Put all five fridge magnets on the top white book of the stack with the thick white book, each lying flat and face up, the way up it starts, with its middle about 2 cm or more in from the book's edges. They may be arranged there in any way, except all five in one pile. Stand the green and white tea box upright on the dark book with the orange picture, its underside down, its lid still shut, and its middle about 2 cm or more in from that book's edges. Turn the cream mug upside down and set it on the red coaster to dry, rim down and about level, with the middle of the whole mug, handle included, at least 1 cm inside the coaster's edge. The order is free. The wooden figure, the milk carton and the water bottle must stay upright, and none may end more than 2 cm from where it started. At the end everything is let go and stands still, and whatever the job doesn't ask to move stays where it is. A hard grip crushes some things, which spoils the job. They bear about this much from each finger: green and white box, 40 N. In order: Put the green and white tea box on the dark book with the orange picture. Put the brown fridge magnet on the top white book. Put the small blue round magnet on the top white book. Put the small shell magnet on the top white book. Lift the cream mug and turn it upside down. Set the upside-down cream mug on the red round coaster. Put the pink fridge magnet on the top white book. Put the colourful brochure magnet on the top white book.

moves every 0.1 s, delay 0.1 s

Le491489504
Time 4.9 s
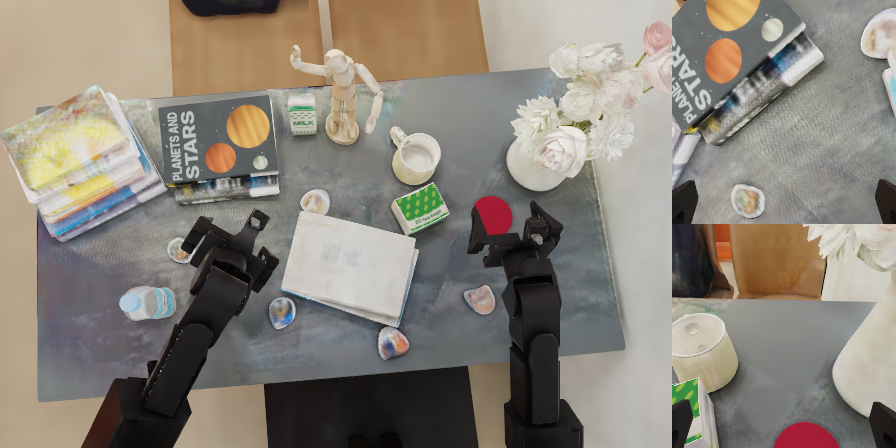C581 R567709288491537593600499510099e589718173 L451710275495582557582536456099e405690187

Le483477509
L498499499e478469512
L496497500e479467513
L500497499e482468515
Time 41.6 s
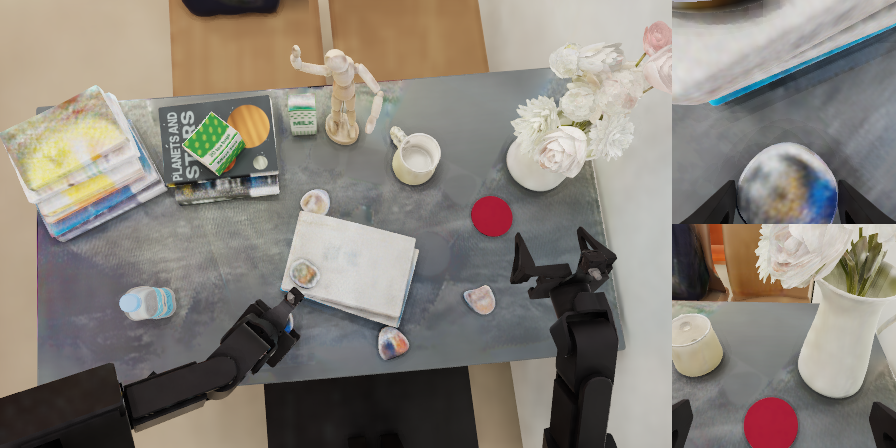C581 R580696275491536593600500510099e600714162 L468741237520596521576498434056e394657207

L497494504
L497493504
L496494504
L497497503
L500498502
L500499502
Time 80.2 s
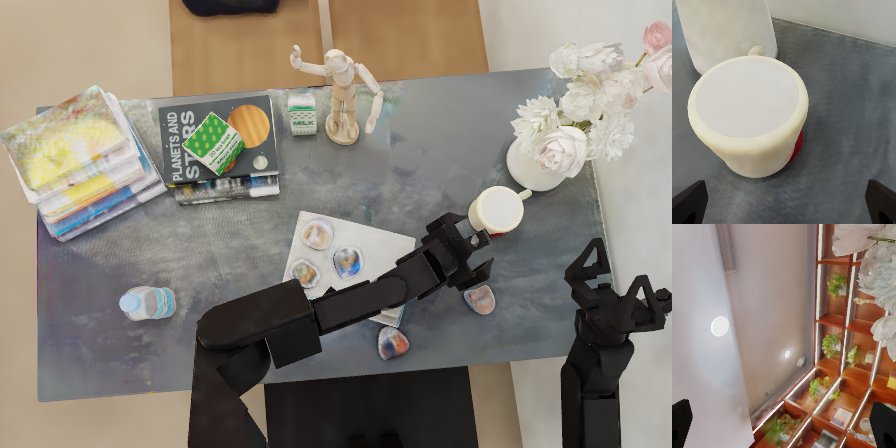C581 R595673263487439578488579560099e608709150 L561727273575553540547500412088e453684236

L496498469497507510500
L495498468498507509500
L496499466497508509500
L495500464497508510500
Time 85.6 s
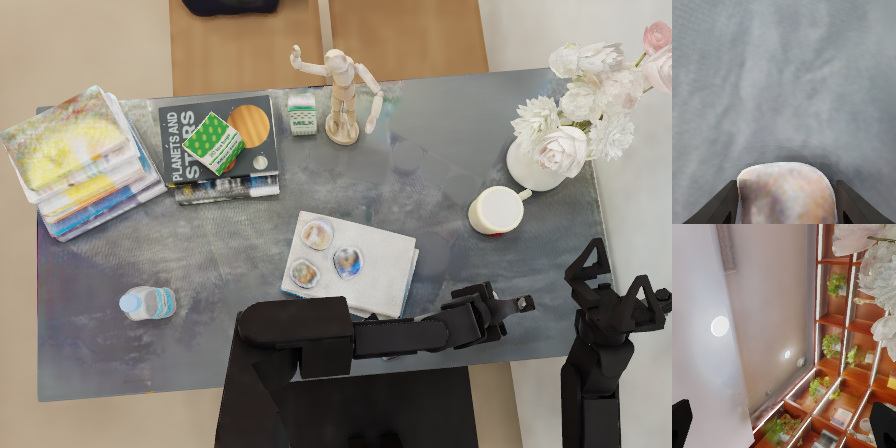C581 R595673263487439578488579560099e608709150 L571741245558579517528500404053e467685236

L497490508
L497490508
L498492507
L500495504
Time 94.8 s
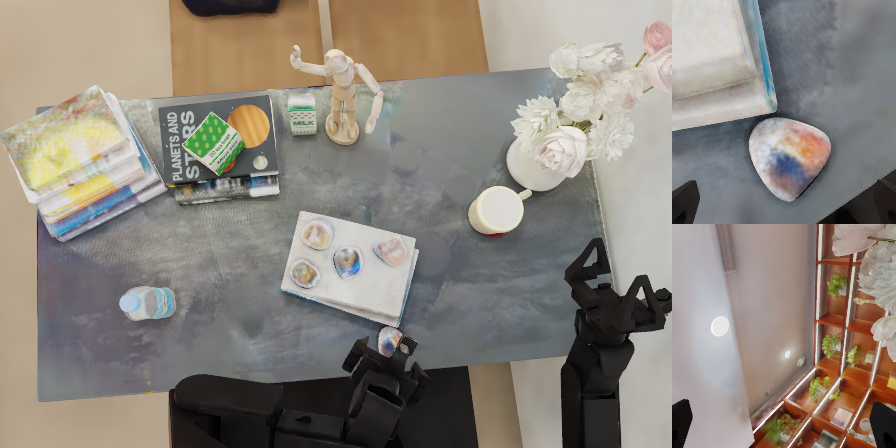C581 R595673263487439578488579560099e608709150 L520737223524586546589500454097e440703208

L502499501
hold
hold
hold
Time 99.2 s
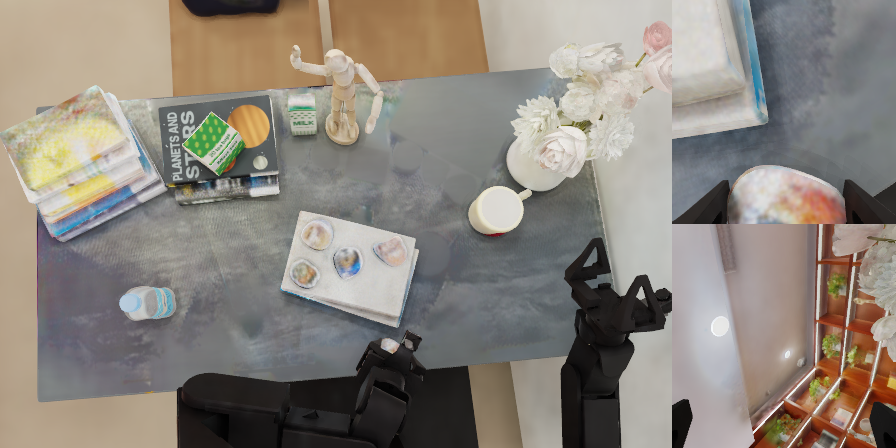C581 R595673263487439578488579560099e608709150 L522736226524585546589499454062e440702210

L492468518502510495490
L492474527501509496490
L495477536502508497490
L498485531501505499490
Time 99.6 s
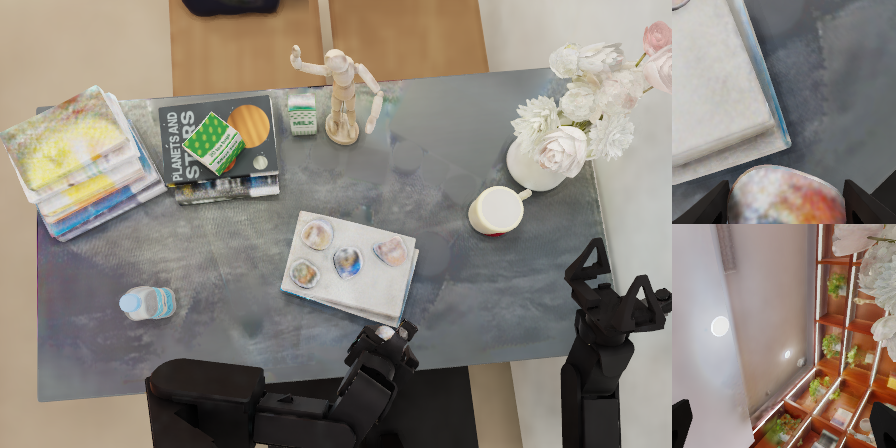C581 R595673263487439578488579560099e608709150 L520726234535583542580497440062e432694216

L497489533501504501490
L499496531499505502490
L495497536501503503490
L494500526
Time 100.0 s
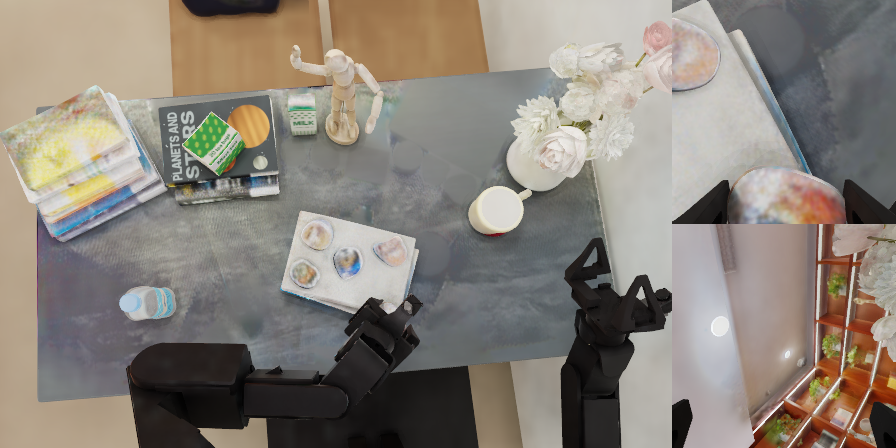C581 R595673263487439578488579560099e608709150 L520722244538584539573498432062e428687222

L495505520500500502490
L497509516498501502490
L494508519499500502490
L495506517
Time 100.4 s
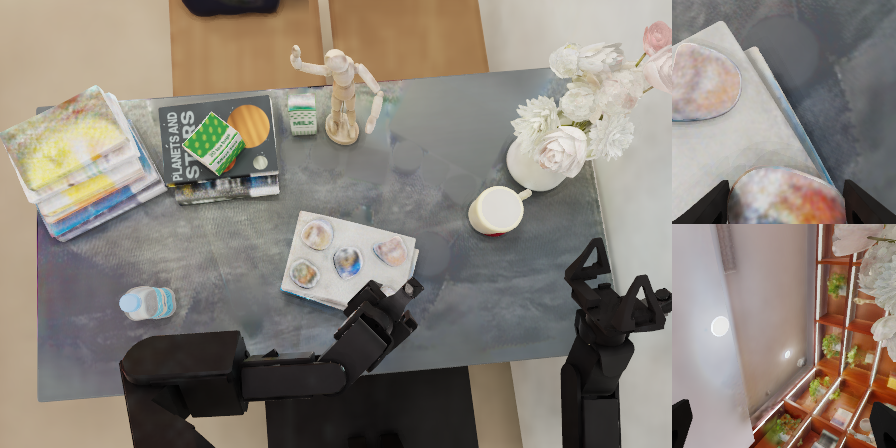C581 R595673263487439578488579560099e608709150 L520724249538584538571500429062e427684224

L495508512499498501490
L497509508
L497510506499499501490
L498510505
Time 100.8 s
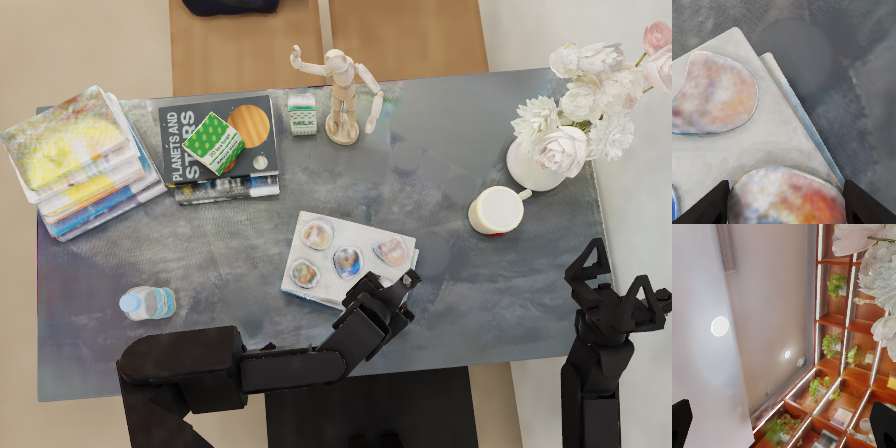C581 R595673263487439578488579560099e608709150 L519726252538584538570501429062e426683224

L497511504
L498510502
L498508501497499501490
L499506500497499501490
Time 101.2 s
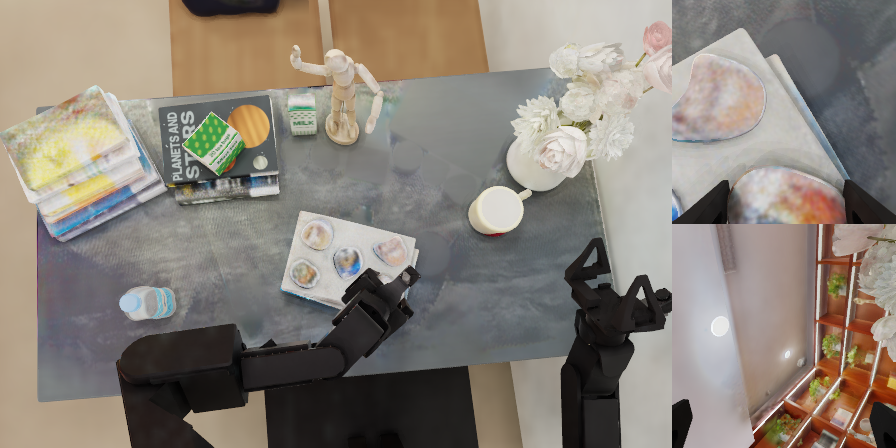C581 R595673263487439578488579560099e608709150 L519727253537584538570501429062e426683224

L499505500
L500504500
L500504500
L500503500498500500515
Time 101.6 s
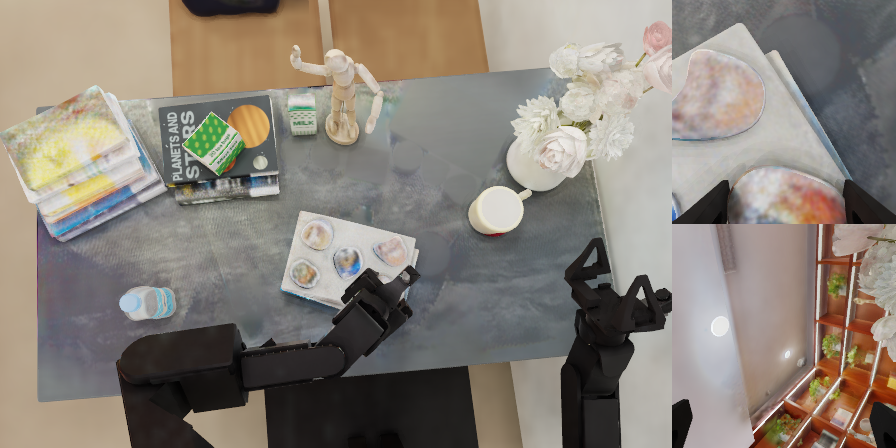C581 R595673263487439578488579560099e608709150 L519728253537585538570501429062e426683224

L501502500499500499515
L501500501500499499513
hold
hold
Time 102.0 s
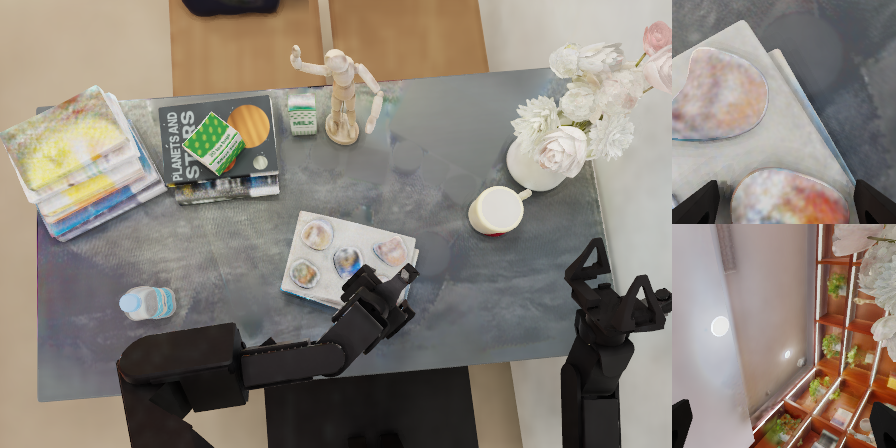C581 R595673263487439578488579560099e608709150 L519728253537585537571501429075e426683224

hold
hold
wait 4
L499491498
L497481497
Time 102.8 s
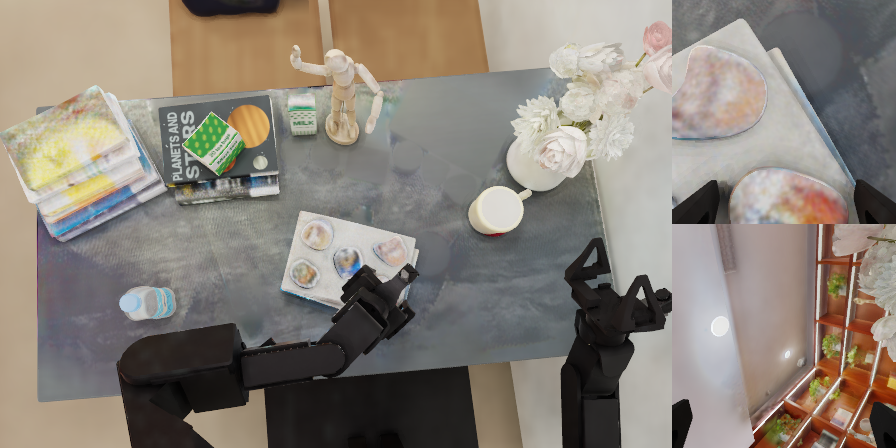C581 R595673263487439578488579560099e608709150 L518728253536586537571500430075e426683224

L499469498
L500461501503501499500
L500463505503501499500
L502470504503502499500
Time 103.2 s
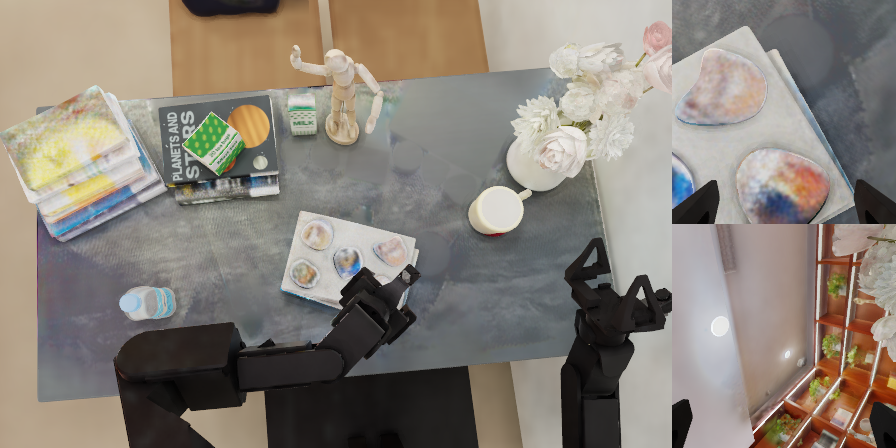C581 R595673263487439578488579560099e608709150 L518719252536586535571499430075e426681226

L502481504503501499500
L503488502502501499500
L502492501
L501492502
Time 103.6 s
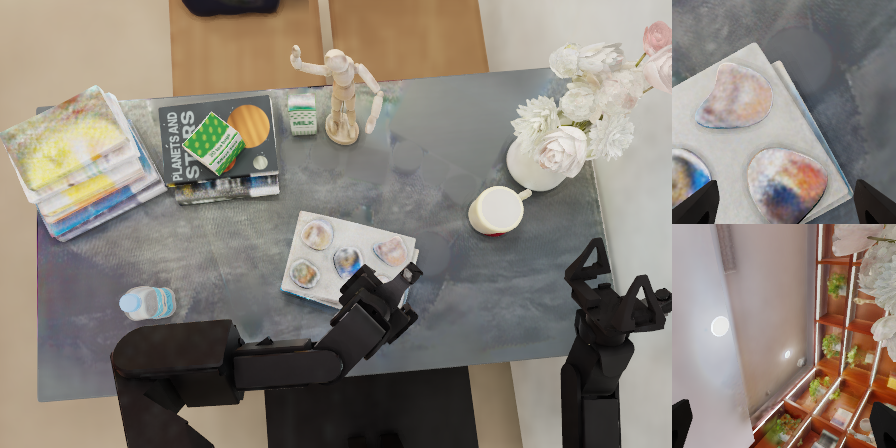C581 R595673263487439578488579560099e608709150 L517716252535586536571500430075e426679227

L501492502
L501492502
L501494502
L501497501
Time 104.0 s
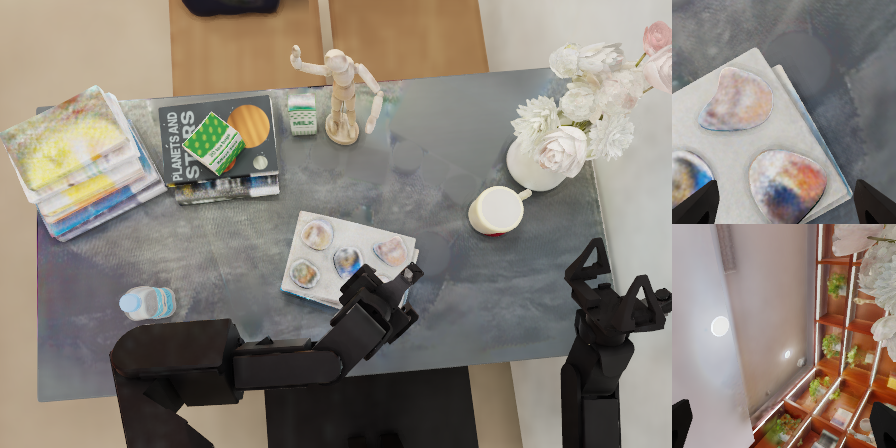C581 R595673263487439578488579560099e608709150 L518714253536586537571500430075e426678228

hold
hold
hold
hold
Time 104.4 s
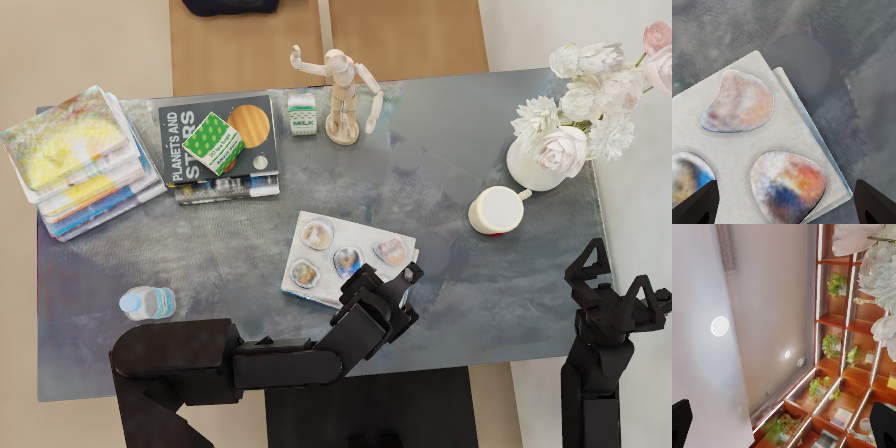C581 R595673263487439578488579560099e608709150 L518714253536586537571501430075e426678228

hold
hold
hold
hold
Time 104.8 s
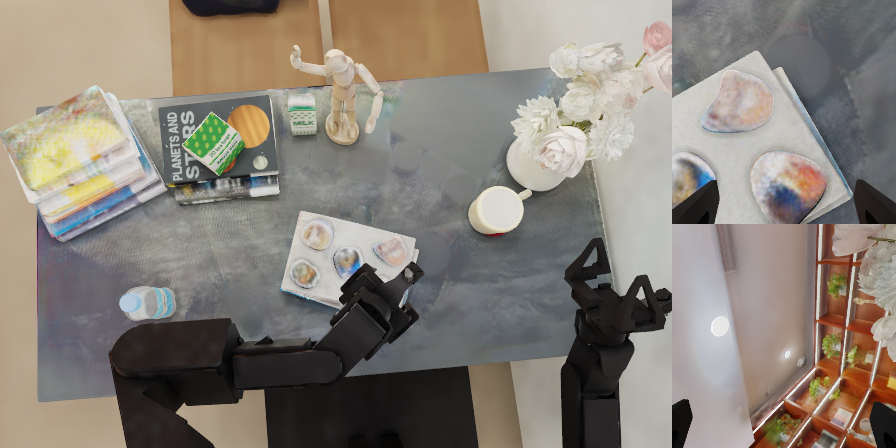C581 R595673263487439578488579560099e608709150 L518714253536586537571501430075e426678228

hold
hold
hold
hold
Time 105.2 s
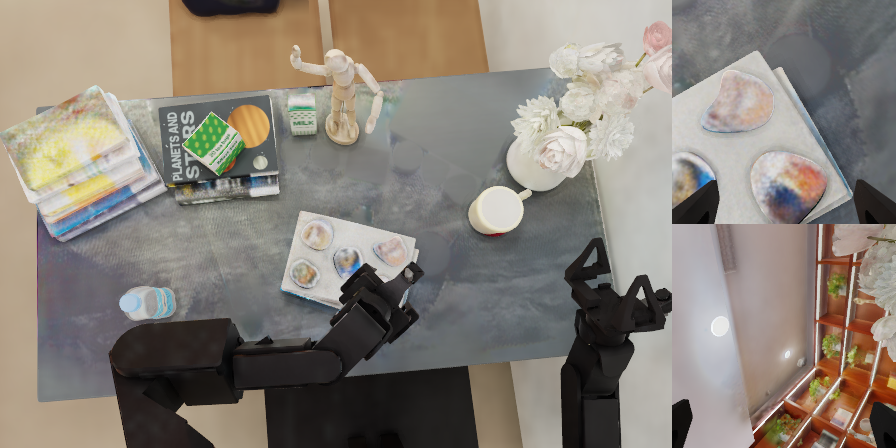C581 R595673263487439578488579560099e608709150 L518714253536586537571501430075e426678228

done
